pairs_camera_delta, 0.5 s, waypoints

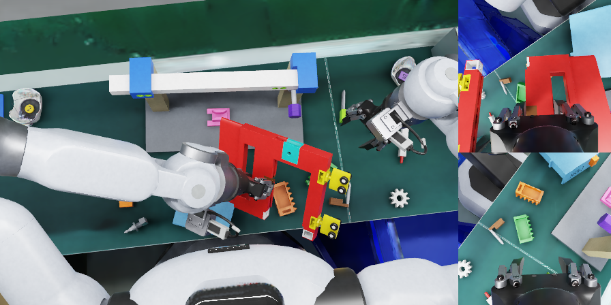R 261 -37 1125, -25 22 94, -64 -77 1, 59. L 68 61 1090, 44 5 90, -84 -33 43, 44. Camera 1273, 0 -17 -99

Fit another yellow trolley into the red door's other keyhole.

R: position x=+0 y=+0 z=+0 rotation rx=+0.1 ry=+0.0 rz=+0.0 grip=+1 | L: position x=+30 y=+0 z=-4 rotation rx=+11.5 ry=+6.9 rz=+16.2 grip=-44
